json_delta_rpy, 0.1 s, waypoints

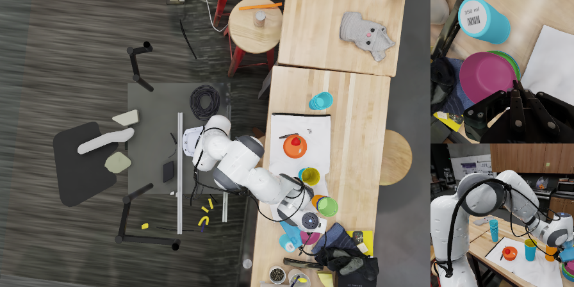R 431 -383 104, 9 -21 -97, -49 84 -23, 3. Camera 54 -4 2015, -2 0 -100, 100 0 -2

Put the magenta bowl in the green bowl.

{"arm": {"position": {"x": 0.9, "y": 1.4, "z": -24.7}, "rotation": {"roll": 0.7, "pitch": -0.9, "yaw": 0.2}, "grip": 0.00}}
